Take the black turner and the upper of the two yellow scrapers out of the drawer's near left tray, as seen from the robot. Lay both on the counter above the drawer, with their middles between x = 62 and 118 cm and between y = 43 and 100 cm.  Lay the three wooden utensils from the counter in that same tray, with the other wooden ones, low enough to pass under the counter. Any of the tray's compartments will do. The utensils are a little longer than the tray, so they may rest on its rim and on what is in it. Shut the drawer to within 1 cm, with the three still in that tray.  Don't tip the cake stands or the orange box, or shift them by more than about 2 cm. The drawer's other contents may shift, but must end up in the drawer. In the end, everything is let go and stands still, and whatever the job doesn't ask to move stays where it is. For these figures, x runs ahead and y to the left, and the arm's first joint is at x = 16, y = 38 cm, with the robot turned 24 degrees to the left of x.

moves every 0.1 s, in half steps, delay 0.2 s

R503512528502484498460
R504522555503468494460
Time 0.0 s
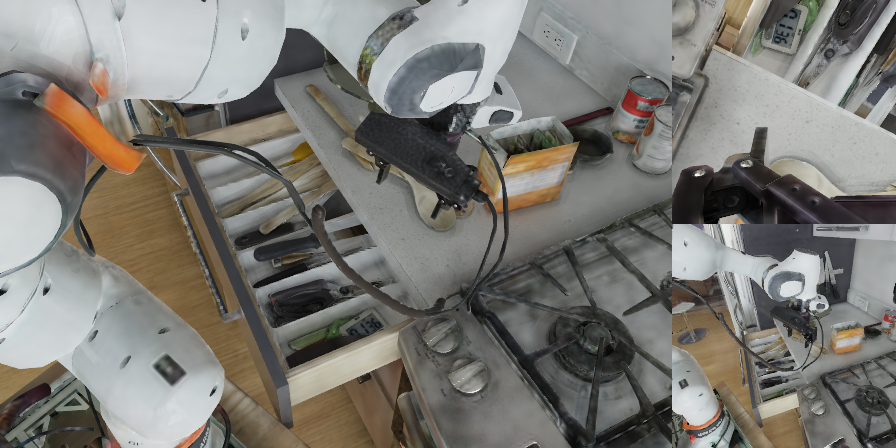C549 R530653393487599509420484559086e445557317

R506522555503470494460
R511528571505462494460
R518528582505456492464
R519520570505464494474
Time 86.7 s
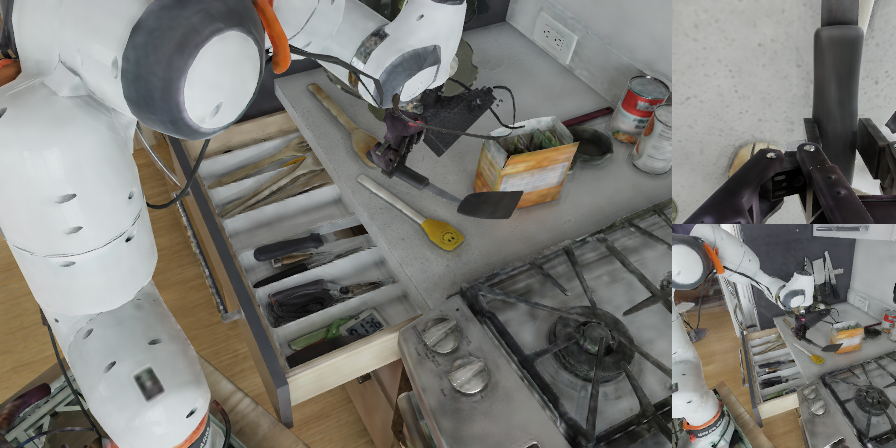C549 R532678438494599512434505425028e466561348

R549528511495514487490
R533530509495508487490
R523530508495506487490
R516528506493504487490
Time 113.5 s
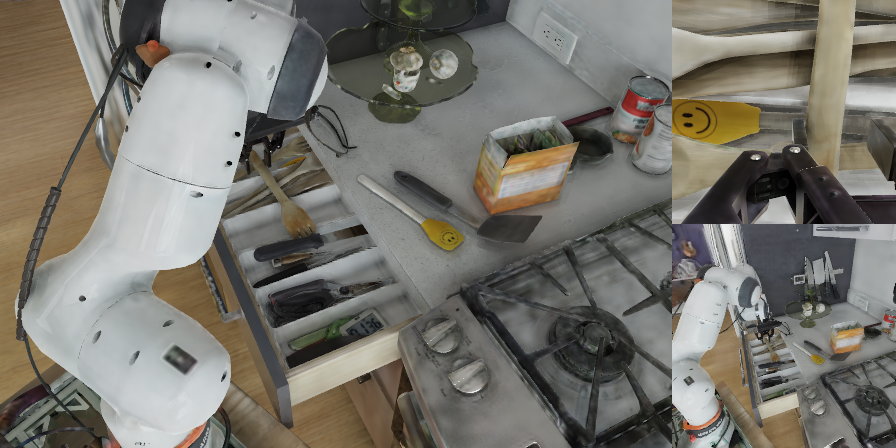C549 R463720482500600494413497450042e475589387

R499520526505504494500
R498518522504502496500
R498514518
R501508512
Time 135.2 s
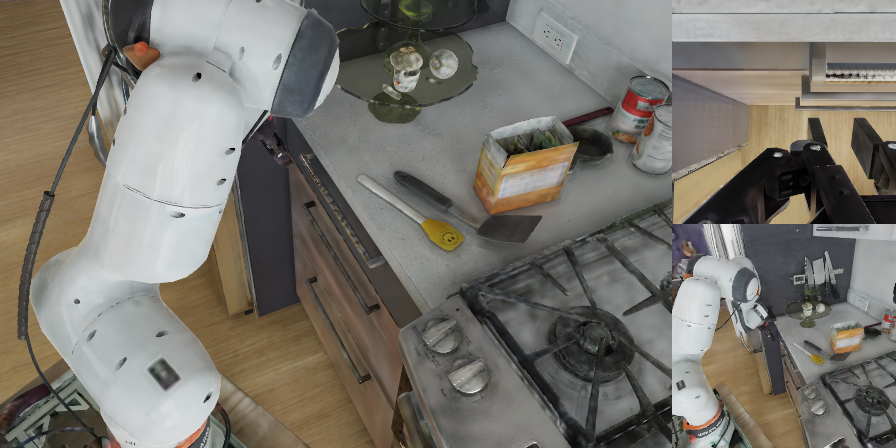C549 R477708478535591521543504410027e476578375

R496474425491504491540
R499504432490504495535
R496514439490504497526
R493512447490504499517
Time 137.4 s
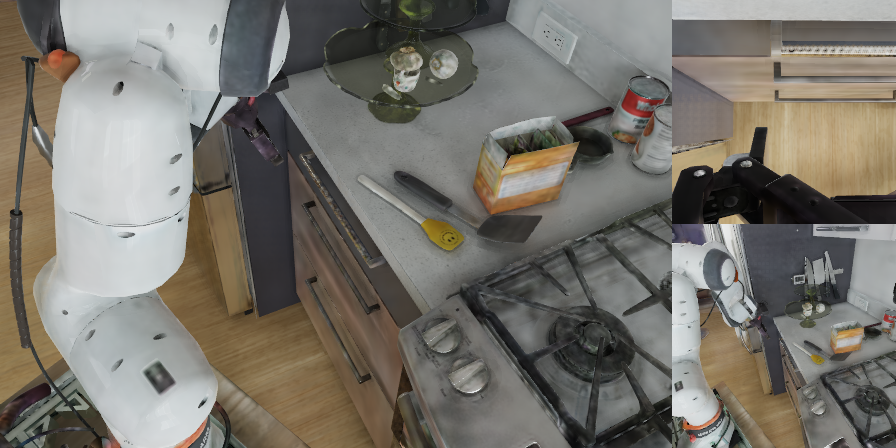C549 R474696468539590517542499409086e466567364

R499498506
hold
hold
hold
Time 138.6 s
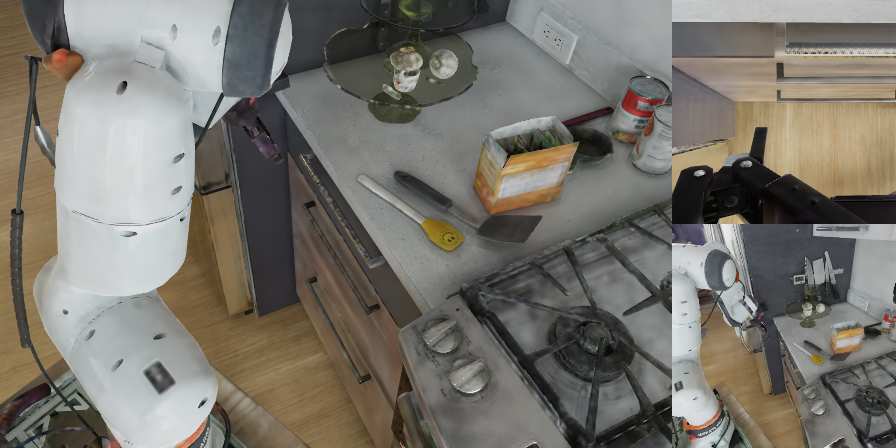C549 R474696469539591518542500409086e467568364

hold
hold
hold
hold
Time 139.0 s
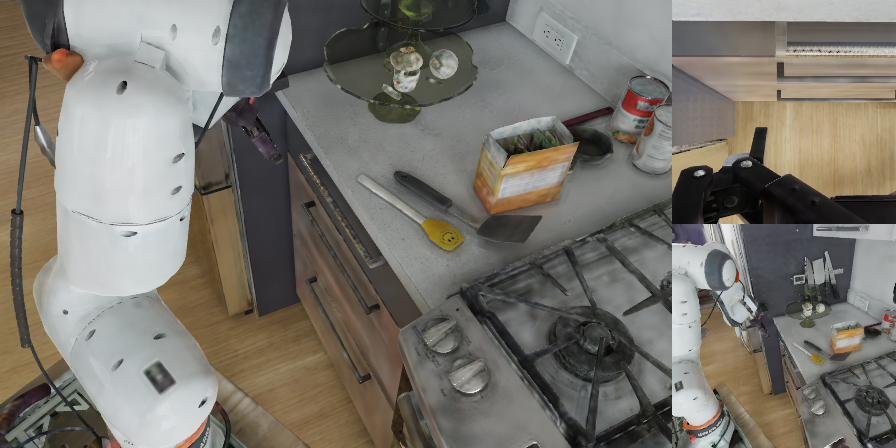C549 R473696469539591518543500409086e467568364

done
